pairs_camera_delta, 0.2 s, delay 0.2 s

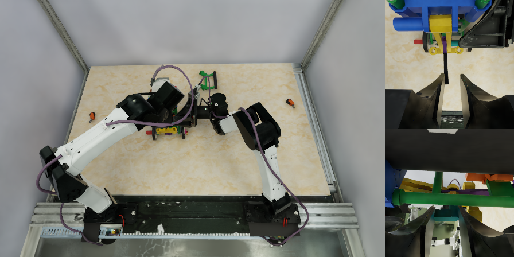R -72 -34 952, -100 1 1, 1 45 89, 32. L -100 -30 844, 3 -17 98, 100 -2 -4, 23. Camera 946, -4 -49 -87

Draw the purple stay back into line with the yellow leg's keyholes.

R: position x=+1 y=+4 z=-4 rotation rx=+24.3 ry=-0.8 rz=-0.5 grip=-12 | L: position x=-49 y=-3 z=-29 rotation rx=+8.7 ry=+11.5 rz=+12.0 grip=-1
